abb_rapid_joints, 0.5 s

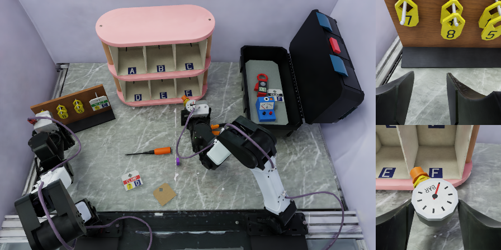R joints 44 127 48 80 38 -2, 427 -35 85, 99 10 3, 10 -99 1, 54. L joints 30 66 15 31 10 0, 305 446 106, 90 32 -31, 35 -93 6, 41. Camera -185 13 961, 52 -3 -85, -2 -100 2
T_ROB_R: MoveAbsJ [44.3,126.7,47.8,79.5,38.4,-1.9], vmax, fine, tool0;
T_ROB_R: g_MoveTo 54.3;
T_ROB_L: MoveAbsJ [29.9,66.0,14.6,30.9,9.6,-0.3], vmax, fine, tool0;
T_ROB_L: g_MoveTo 40.6;

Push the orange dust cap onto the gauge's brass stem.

T_ROB_R: MoveAbsJ [44.5,127.1,47.8,79.8,38.4,-2.4], vmax, fine, tool0;
T_ROB_R: g_MoveTo 13.3;
T_ROB_L: MoveAbsJ [33.3,74.4,18.9,41.3,8.9,1.9], vmax, fine, tool0;
T_ROB_L: g_MoveTo 41.6;
